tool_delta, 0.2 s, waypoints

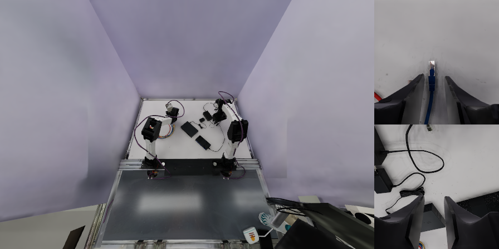R 256 830 529, 11 99 3, 33 0 -94, 24. L -179 908 654, -34 55 76, 90 -2 43, 28. Camera 954, -1 86 52, 100 1 0

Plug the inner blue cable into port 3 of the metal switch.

R500500500500500500501 L481496514503496501499
